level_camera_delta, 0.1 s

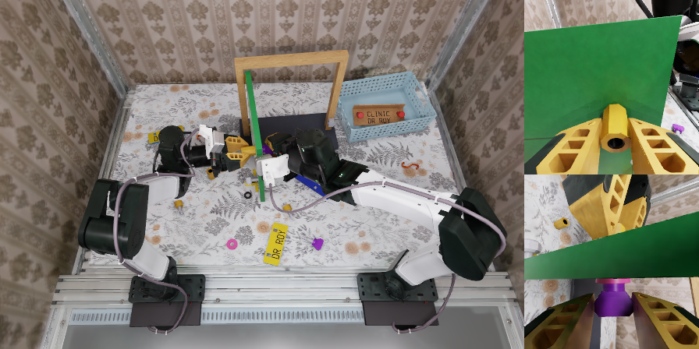R -1 724 489, -66 40 63, -7 -87 49, 34. L -66 725 482, 99 0 12, 12 7 -99, 25. Camera 950, -3 87 49, 100 3 0

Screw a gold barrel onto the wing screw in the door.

R500500500500500500519 L500500500498500500519
